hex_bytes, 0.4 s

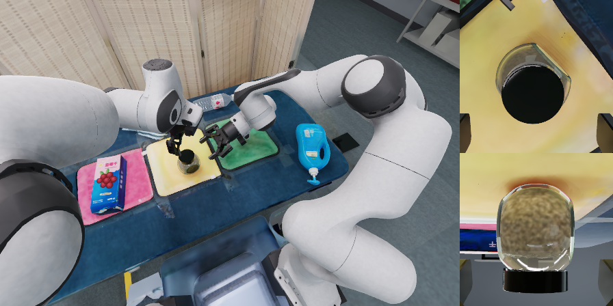R -103 732 501, -81 40 -43, 48 1 -88, 84. L -173 632 458, 0 100 1, -27 1 -96, 85. Camera 817, 0 83 55, 100 0 0

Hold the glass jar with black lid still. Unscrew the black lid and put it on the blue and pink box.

8098018038008008000177FE8067FF8027FE7F9000
